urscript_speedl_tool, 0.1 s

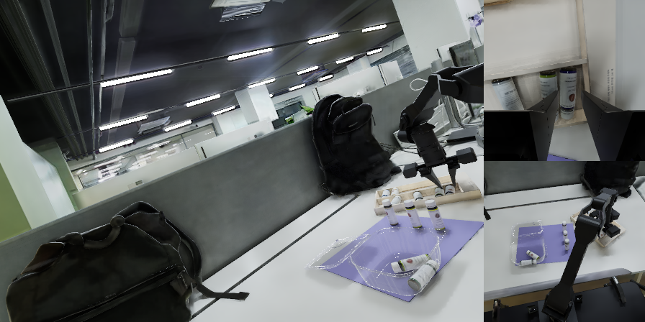R 547 356 818, 11 99 2, 76 -7 -64, 29. Camera 398, -2 6 100, 93 38 0

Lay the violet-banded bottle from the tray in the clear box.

speedl(in_tool([-0.002, -0.001, 0.027, 0.00, 0.00, 0.00]), a=5)
rq_move(169)
